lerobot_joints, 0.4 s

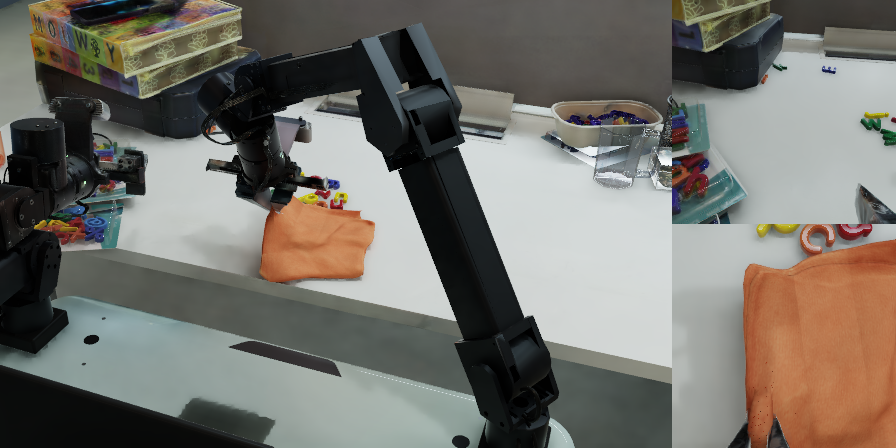R joints 61 125 103 -50 24 55, 304 95 61, 47 4 -88, 4 -100 -3, 9. L joints 4 4 2 -7 -1 -2, 241 311 130, 98 6 -19, 6 -100 3, 88. Camera -676 -330 673, 81 28 -52, 32 -95 1
{"right_j1.pos": 61.3, "right_j2.pos": 125.0, "right_j3.pos": 103.4, "right_j4.pos": -50.0, "right_j5.pos": 23.8, "right_j6.pos": 54.8, "right_grip.pos": 10, "left_j1.pos": 4.4, "left_j2.pos": 4.0, "left_j3.pos": 1.6, "left_j4.pos": -6.9, "left_j5.pos": -1.2, "left_j6.pos": -1.5, "left_grip.pos": 100}

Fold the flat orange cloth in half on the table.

{"right_j1.pos": 56.6, "right_j2.pos": 111.3, "right_j3.pos": 91.6, "right_j4.pos": -46.1, "right_j5.pos": 19.8, "right_j6.pos": 48.0, "right_grip.pos": 0, "left_j1.pos": 4.4, "left_j2.pos": 4.0, "left_j3.pos": 1.6, "left_j4.pos": -6.9, "left_j5.pos": -1.2, "left_j6.pos": -1.5, "left_grip.pos": 100}
